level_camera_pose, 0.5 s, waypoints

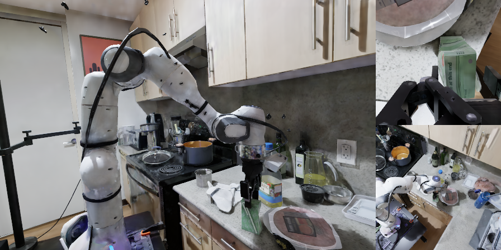R 210 359 628, -3 100 -1, -64 -3 -76, 63. Camera 465, -1 10 99, 100 7 0
R552590407497600499436497424063

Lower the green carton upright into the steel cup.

R553591407500600500436500423036
